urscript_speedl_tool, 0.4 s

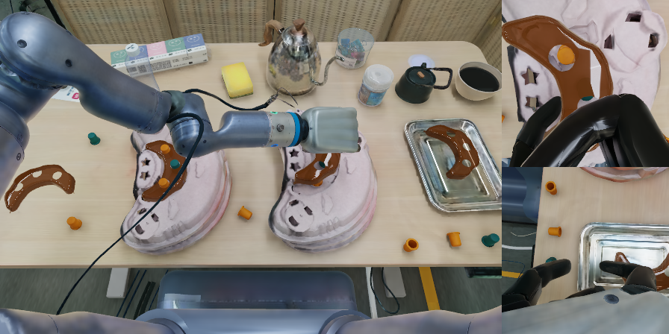R 486 511 322, -43 90 -7, -10 4 99, 31, tips 2 97 115, -10 123 141, -19 80 94, -33 81 77, -49 81 65. L 148 558 381, 8 99 10, 100 -8 -3, 46, tips 16 91 119, 36 129 140, 34 77 90, 45 78 69, 61 79 61. Camera 700, -1 86 52, 100 1 0

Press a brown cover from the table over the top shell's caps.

speedl(in_tool([0.000, 0.000, 0.000, 0.00, 0.00, 0.00]), a=5) # right
rq_move(161) # right
set_thumb([0.000, 0.000, 0.000]) # right
set_index([0.000, 0.000, 0.000]) # right
set_middle([0.000, 0.000, 0.000]) # right
set_ring([0.000, 0.000, 0.000]) # right
set_little([0.000, 0.000, 0.000]) # right
speedl(in_tool([-0.006, 0.001, 0.042, 0.00, 0.00, 0.00]), a=5) # left
rq_move(255) # left
set_thumb([0.000, 0.000, 0.000]) # left
set_index([0.000, 0.000, 0.000]) # left
set_middle([0.000, 0.000, 0.000]) # left
set_ring([0.000, 0.000, 0.000]) # left
set_little([0.000, 0.000, 0.000]) # left
